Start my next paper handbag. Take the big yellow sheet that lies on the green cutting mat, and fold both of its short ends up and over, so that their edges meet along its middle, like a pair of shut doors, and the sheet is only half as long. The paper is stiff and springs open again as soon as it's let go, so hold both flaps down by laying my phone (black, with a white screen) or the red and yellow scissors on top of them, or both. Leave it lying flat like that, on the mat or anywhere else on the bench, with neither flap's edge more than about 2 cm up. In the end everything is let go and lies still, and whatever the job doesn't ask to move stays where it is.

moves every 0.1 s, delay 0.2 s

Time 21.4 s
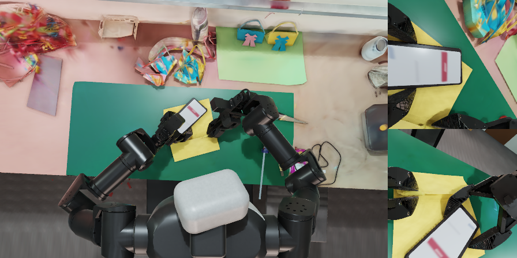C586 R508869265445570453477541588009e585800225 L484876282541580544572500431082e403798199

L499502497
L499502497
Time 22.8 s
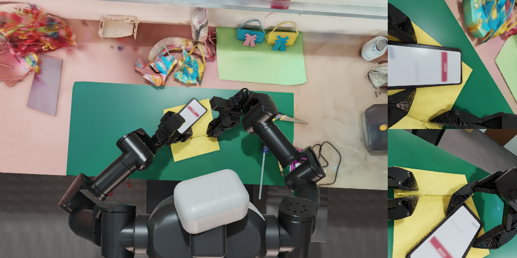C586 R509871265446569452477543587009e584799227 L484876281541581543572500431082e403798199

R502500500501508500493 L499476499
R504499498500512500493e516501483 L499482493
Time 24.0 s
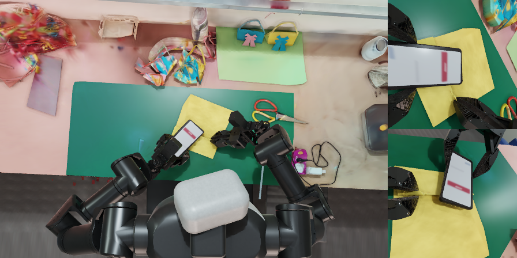C586 R512871260428570495535543583009e591803192 L480871257539582543574500433082e395790181

R499498496500517501493 L498498484501499500490
R500499498500514500493 L499498489e499494486
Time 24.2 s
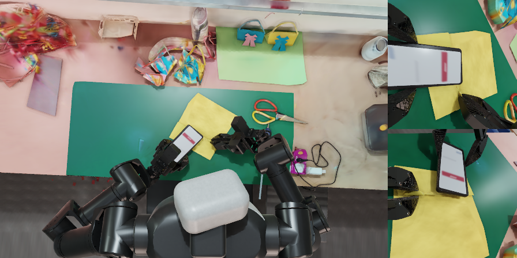C586 R512871259428570505547543578009e588804183 L479871252539582543574500433082e394788177

R501500497500511500493 L501498491e500495488
R502499501501506500493 L502496499502498498490
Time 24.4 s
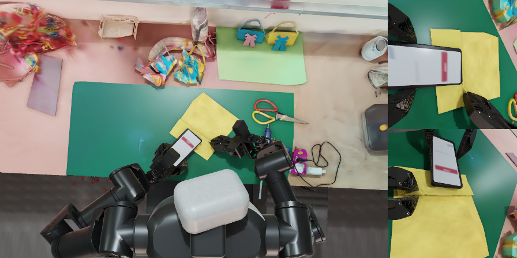C586 R511871258429569513555543572009e584804177 L478872248538582543575500433082e393786175

R502499501 L502495505
R502499503 L501495508
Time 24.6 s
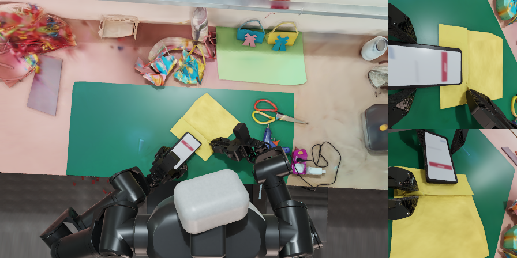C586 R511871257430569517559543568009e581804173 L478873245538582542575500434082e393786173

R502499503 L501494508
R502499503 L501494508
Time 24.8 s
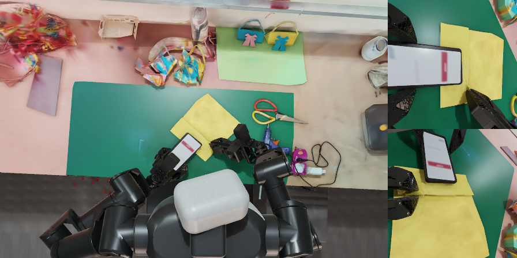C586 R511871257430569517559543568009e581803172 L479873244538582543575499434082e393785172

R502499503 L501494508
R502499502 L501496506
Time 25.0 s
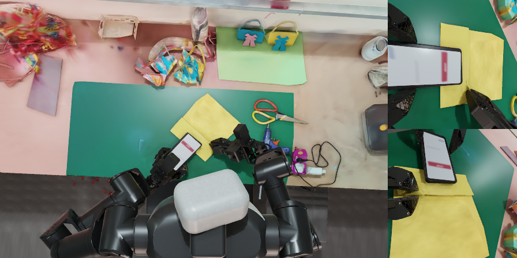C586 R511871257430569517559543568009e581803172 L479873245538582543575499434082e393785172

L501497504
L501498503
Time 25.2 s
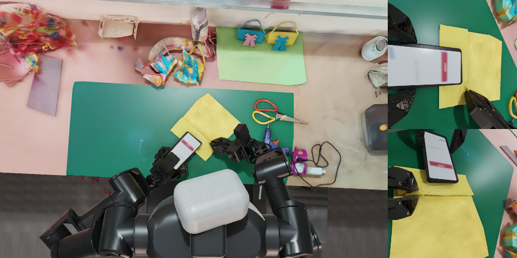C586 R511871257430569518560543568009e581803172 L479872246538581544575500434082e393785172

L500499502
hold
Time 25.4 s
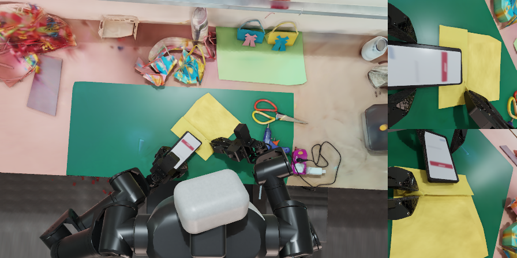C586 R511871258430569518560543568009e581803172 L479872246538581544576500434082e393785172

hold
hold
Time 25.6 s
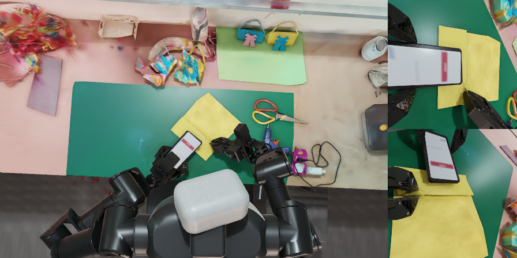C586 R512871258430569518560543568009e581803172 L479871246539581544576500435082e393785172

hold
L500506499500501500490
L500512499500503500490
L500512497
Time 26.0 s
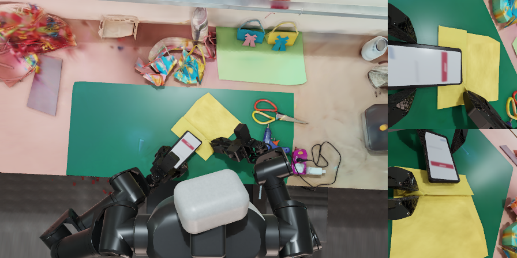C586 R512871258430569518560543568009e581803172 L479871247539581545576500435082e393785172

L500508498
R500500500500500500515 L501504498
